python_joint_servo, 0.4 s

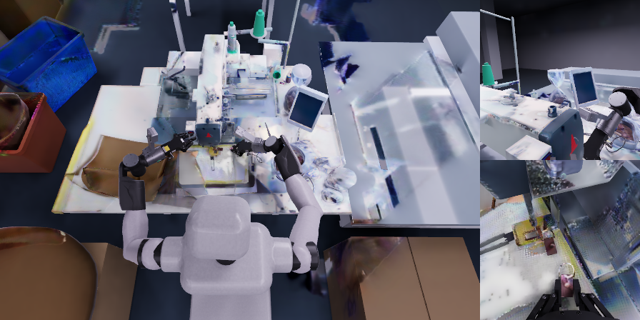R joints 44 22 -40 -66 10 30 54, 562 -5 20, 27 71 -65, 93 -36 0, 15. L joints -10 30 -9 -104 -27 28 -58, 496 173 231, 58 -81 -9, -81 -58 0, 19. Camera -109 -28 1208, 45 -1 -89, 1 -100 1
right.servo_j([0.770, 0.379, -0.703, -1.153, 0.169, 0.516, 0.940])
right.gripper.move(0.015)
left.servo_j([-0.172, 0.529, -0.153, -1.809, -0.472, 0.497, -1.018])
left.gripper.move(0.019)

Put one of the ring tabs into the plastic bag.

right.servo_j([0.775, 0.415, -0.685, -1.215, 0.183, 0.559, 0.962])
right.gripper.move(0.004)
left.gripper.move(0.020)
